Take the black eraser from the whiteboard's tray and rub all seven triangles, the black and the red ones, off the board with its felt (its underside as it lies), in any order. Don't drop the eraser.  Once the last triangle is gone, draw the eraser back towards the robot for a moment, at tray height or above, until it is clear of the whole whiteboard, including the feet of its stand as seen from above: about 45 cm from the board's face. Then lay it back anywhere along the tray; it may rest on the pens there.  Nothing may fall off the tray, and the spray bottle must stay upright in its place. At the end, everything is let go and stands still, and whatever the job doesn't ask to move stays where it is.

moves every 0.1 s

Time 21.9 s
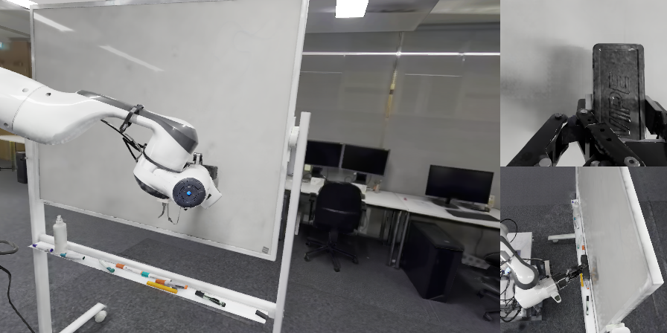C511 R456549460486509599502400509050e356511359

R492512469492500503490
R492515471490500503490
R494515471491500503490
R493513469491500503490
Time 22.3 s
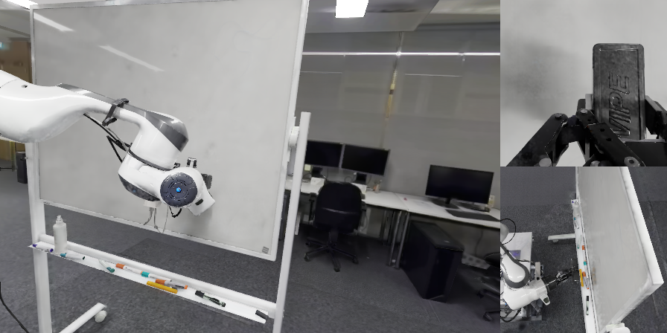C511 R453554448485521597506403522050e351510354

R493515469491500503490
R493514470491500503490
R493513470492500503490
R493515469491500503490
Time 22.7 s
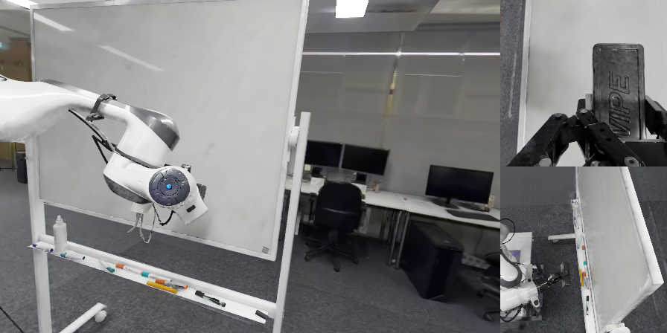C511 R451560436485532593510406534050e347510350

R493514470491500503490
R492513470491500503490
R493514470491500503490
R494515470491500503490
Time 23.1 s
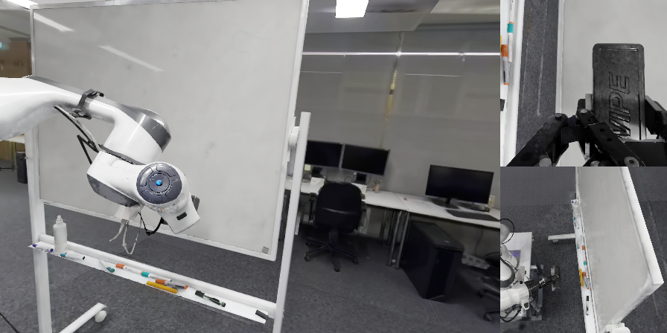C511 R448566423483543589513412545050e344510347

R493514469491499503490
R492514469491500503490
R493513470492500503490
R493513470491500503490
